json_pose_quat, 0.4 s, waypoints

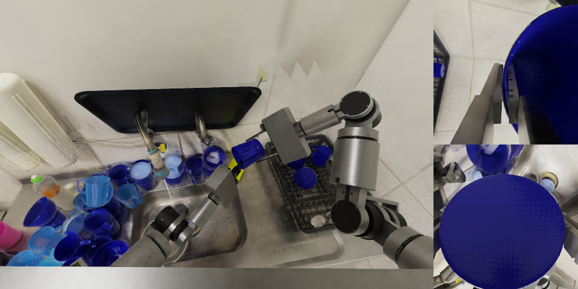R 477 -127 448, 14 66 -73, -73 -43 -53, 69. L 458 -93 407, 77 -61 19, -3 25 97, 4. Base. Camera 81 -2 923, 66 0 -75, 1 -100 0
{"right": {"position": [0.477, -0.127, 0.448], "rotation": [0.355, -0.842, 0.398, 0.084], "gripper": 0.069}, "left": {"position": [0.458, -0.093, 0.407], "rotation": [0.721, 0.549, 0.325, 0.271], "gripper": 0.004}, "base": [0.000, 0.000, 0.000]}

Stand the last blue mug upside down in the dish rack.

{"right": {"gripper": 0.052}, "left": {"rotation": [0.721, 0.548, 0.326, 0.270], "gripper": 0.032}}
